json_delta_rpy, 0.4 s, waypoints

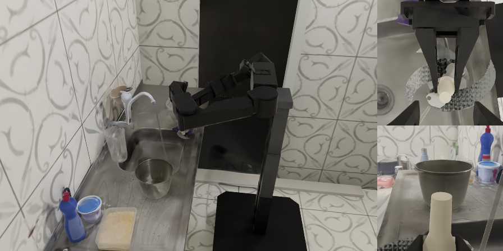R 413 -12 170, 17 98 7, 99 -17 1, 22. L 415 -6 265, -6 -37 -93, -99 17 0, 38. Camera 161 1562 1226, 11 -82 -56, -99 -14 0

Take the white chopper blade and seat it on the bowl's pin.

{"right": {"position": {"x": 0.1, "y": -0.1, "z": 0.2}, "rotation": {"roll": 0.1, "pitch": 0.1, "yaw": 0.0}, "grip": 0.00}, "left": {"position": {"x": -0.2, "y": 1.9, "z": -65.2}, "rotation": {"roll": 0.2, "pitch": 2.8, "yaw": -0.1}}}
